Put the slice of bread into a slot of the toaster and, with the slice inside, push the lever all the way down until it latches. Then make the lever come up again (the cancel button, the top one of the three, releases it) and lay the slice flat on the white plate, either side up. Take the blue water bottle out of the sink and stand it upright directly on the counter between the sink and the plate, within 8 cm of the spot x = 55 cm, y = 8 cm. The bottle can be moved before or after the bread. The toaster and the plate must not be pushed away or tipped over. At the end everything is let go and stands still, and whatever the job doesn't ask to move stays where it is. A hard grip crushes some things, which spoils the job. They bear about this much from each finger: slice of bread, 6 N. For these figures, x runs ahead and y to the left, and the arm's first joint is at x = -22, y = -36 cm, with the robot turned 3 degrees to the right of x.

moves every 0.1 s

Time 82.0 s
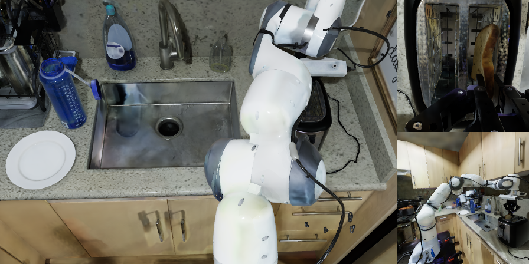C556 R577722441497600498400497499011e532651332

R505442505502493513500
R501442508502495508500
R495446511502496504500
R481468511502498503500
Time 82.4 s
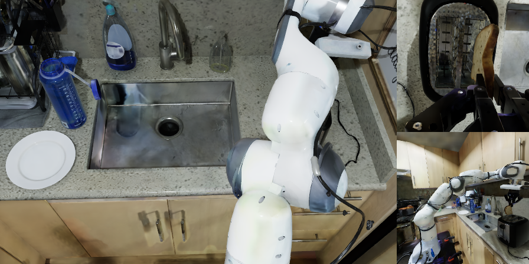C556 R579699437485599498401485493011e542654332

R479489512
R467502506501501503500
R465505502500501504500
R458504496501502505500
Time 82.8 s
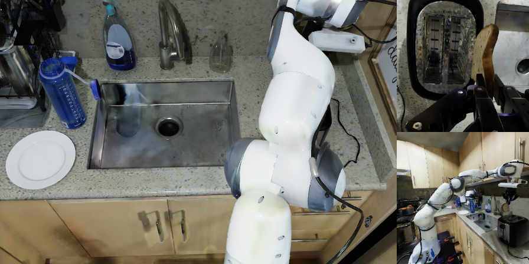C556 R572697438483599497402483492011e540653332

R454503492502504506500
R451504487502504507500
R462505487502504505500
R462506485502504505500
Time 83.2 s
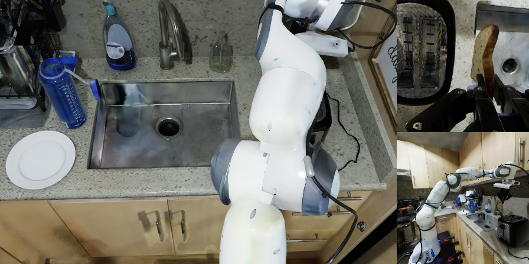C556 R560696435478597498403478493011e534644326

R461508483502505505500
R456509482502505505500
R465509486502504504500
R463509486502504504500
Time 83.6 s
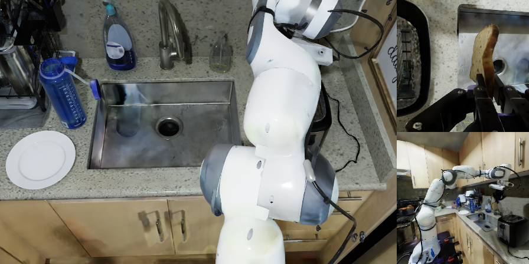C556 R549696430473596498404473494011e530637318

R461510486502505505500
R456511485502505505500
R465509489502505504500
R463509490502505504500
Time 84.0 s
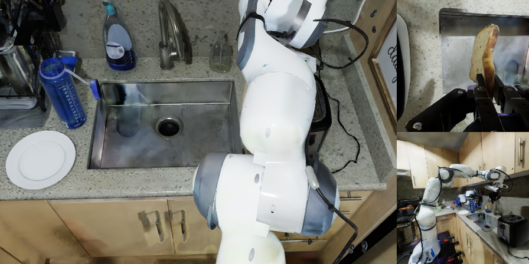C556 R538698426468595498405468495011e527632312

R462510490502505505500
R457512490502505506500
R466511493502505505500
R463511495503506506500
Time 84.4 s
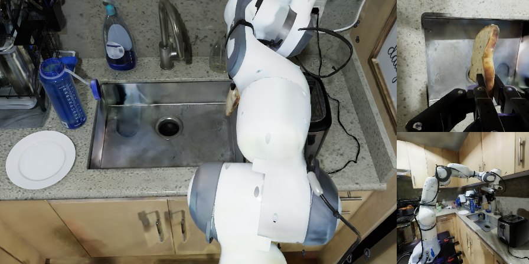C556 R527700423465594498406465496011e526629307

R460512496503506507500
R454513496503507508500
R463511497503506507500
R462512498503507508500
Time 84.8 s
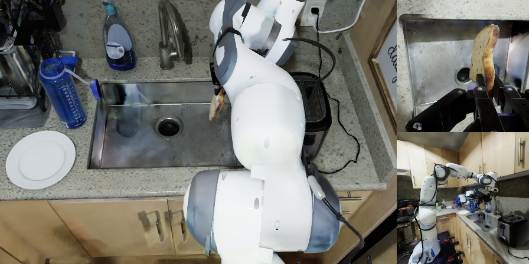C556 R517702420462592499408462497011e525627303

R461513499503507508500
R455515499502508509500
R464513500502507508500
R462514500502507508500
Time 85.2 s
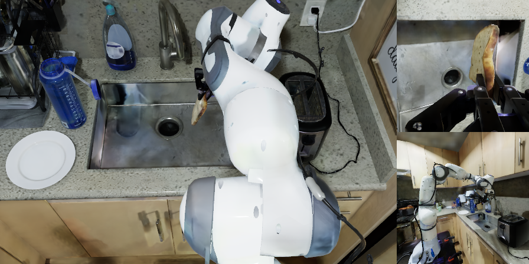C556 R504706418455590501410455498011e524626300

R461514501502507508500
R457516501502508509500
R465513501502507507500
R464514501502508507500
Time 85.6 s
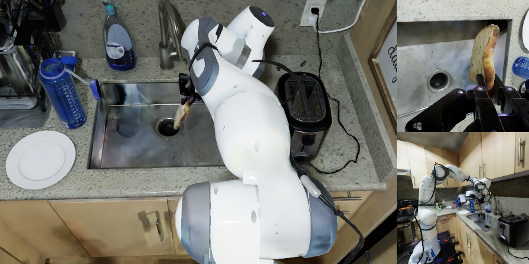C556 R493709417451587502413451499011e522625299

R463514501502508508500
R458515501501508509500
R466513502501508507500
R466514502501508507500
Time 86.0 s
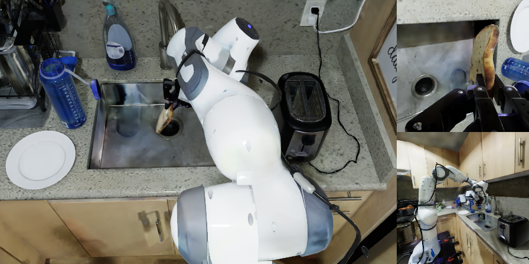C556 R480713416445584503416445500011e521625298

R464515503501508507500
R459517502501508508500
R468515503501508507500
R467516504501508507500
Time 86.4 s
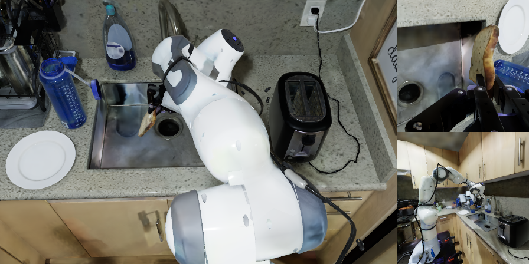C556 R468716414440580504420440502011e519625298

R466517505501508507500
R461519505501508508500
R470519507501507506500
R469521508501507506500
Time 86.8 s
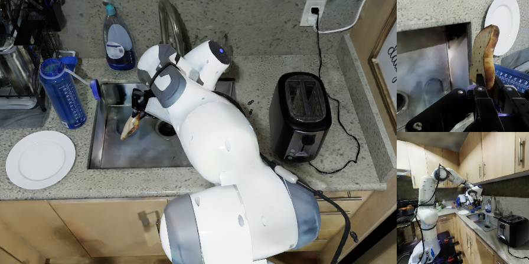C556 R457718412435576506424435504011e517626298

R468522509501507506500
R462524509502507507500
R470522509502506505500
R469523508501506505500
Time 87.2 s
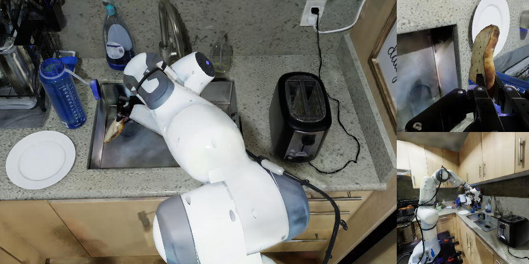C556 R445722411431572507428431505011e514627300

R468523509501507506500
R464524509501507507500
R472523510501507505500
R471525510501507504500
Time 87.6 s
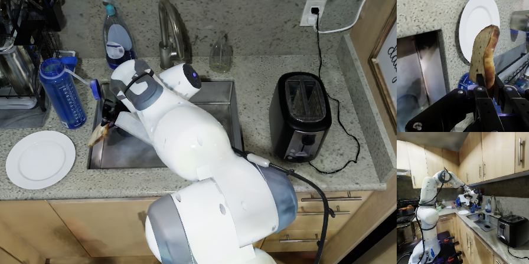C556 R433725409427567508433426506011e511628302

R468524511501508505500
R463524511501508506500
R470522513501507504500
R469524514501507504500
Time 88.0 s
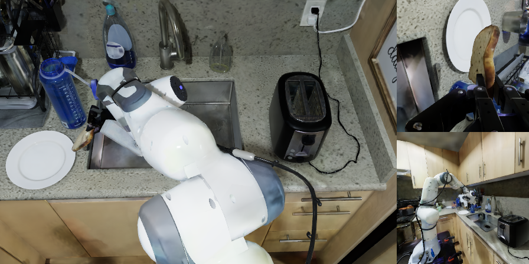C556 R423728407423563509437423507011e508630304

R467525515501507505500
R462526515501508506500
R471525515501508504500
R469527515501508504500
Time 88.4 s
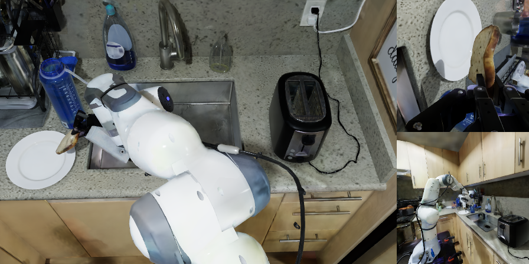C556 R411731406419558511443419508011e503633308

R467527516501508504500
R463529516501508505500
R472527516501507503500
R470530517501507501500
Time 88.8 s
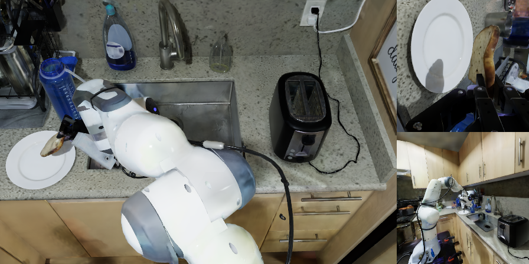C556 R399735405416553512448415508011e499637311

R469532518500507500500
R465532518500507499500
R472531517500507499500
R475531517500506498500
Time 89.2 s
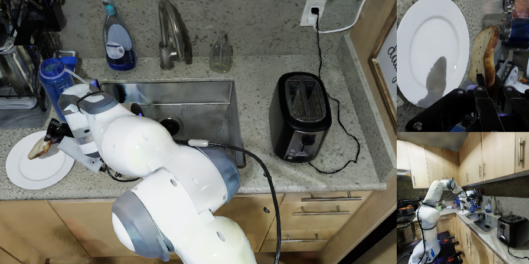C556 R389738405415552513449414508011e494641314

R480529518500506498500
R483528519500507498500
R486526518500507498500
R489525517500507498500
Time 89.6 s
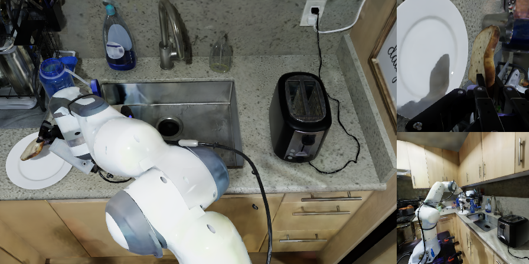C556 R382741406415552513449414507011e490645317

R492524516499507498500
R494523515499507498500
R495523514499507498500
R495523514499507498500
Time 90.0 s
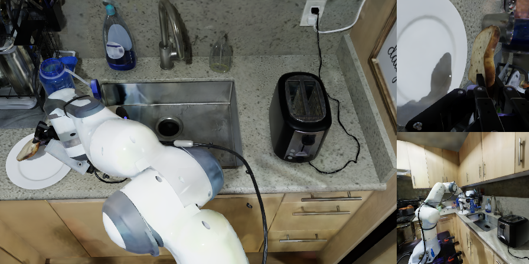C556 R379742406415551513449414507011e489647318

R495523514499507498500
R498522513499507498500
R501521513499507497500
R504520513499507497500
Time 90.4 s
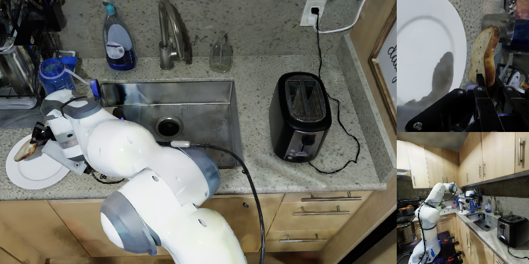C556 R377743406415551513449414507011e487649319

R505519513499507497500
R505519512499507497500
R505519512499507497500
R504517509498505498500
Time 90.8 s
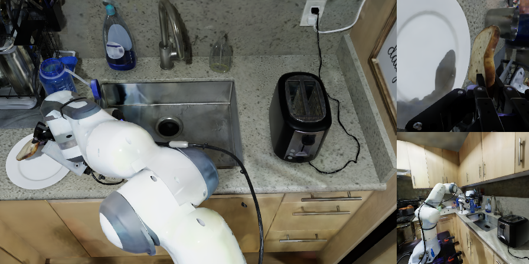C556 R378746408416552516448415509011e486650319

R502512507499504499500
R501506505
R501500503
R501497501
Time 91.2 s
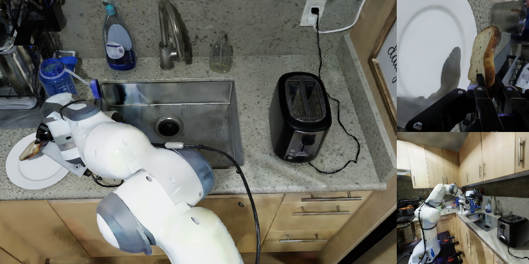C556 R378749410417553518448415511011e485652320

R501497500
R501498499
R501499498
R501499497
R501499497
R501499497
R501499497
R501499497
R501499498
R501499498
R502499498
R502499498
R502499498
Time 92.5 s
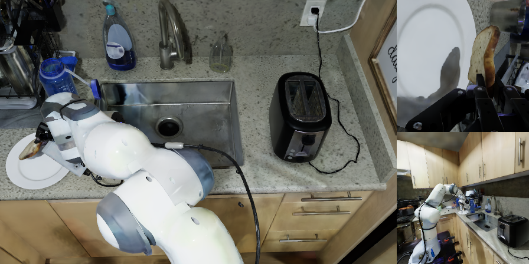C556 R378749410417553518448415511011e485652320

R501499498
R501499499
hold
hold
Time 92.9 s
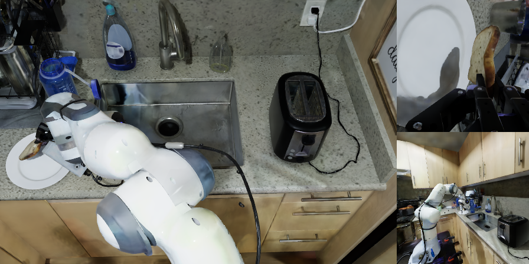C556 R378748409417553518448415511011e485651319

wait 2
R499508502
R497514503
R497517504
R496519506
R495520507
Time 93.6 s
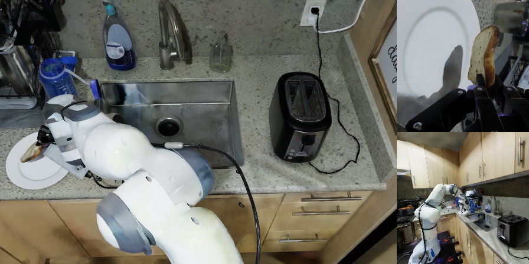C556 R379751409418554518447416511011e485652320

R494518509
R493517510
R492513511
R492512511
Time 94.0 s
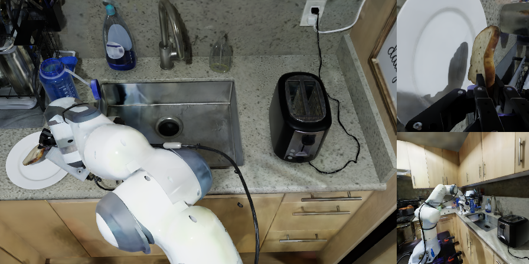C556 R379755408418554517447416511011e484654321

R492512511
R493512510
R493511510
R493509510
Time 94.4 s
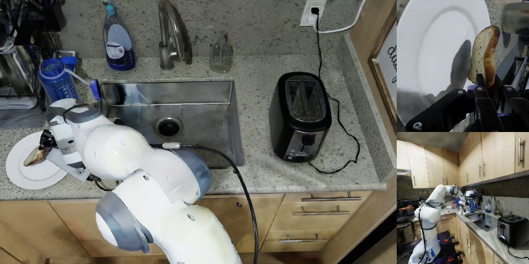C556 R379757409418554517447416511011e483655321

R493507510
R493505509
R493505509
R494505508
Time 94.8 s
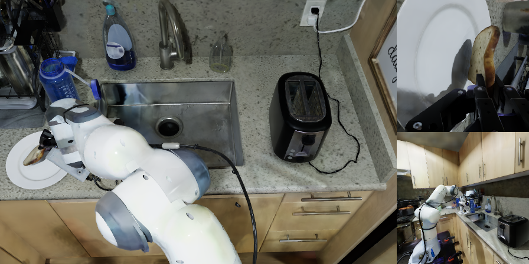C556 R378757409418554518447416511011e483656322

R496504506
R498502504
hold
hold
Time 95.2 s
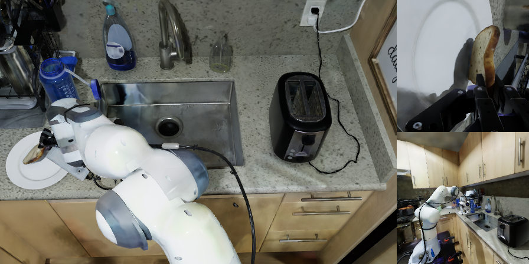C556 R377758412417553518448415511011e482658323

R500498498
R500499497
R501499497
R501499498
R501499498
R501499498
R501499498
R501499498
R501499498
R501499498
R501500498
R501499498
R502500498
R501500498
R501499498
R501499498500499500513
R501499499500499500513
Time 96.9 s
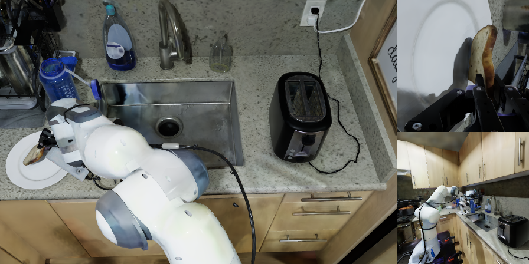C556 R377758411417553518448415511017e483658323

R501500499500499500512
hold
hold
hold
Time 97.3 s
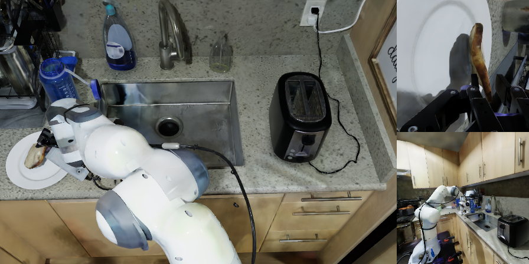C556 R377758411417553518448415511024e483658323

hold
hold
hold
hold
hold
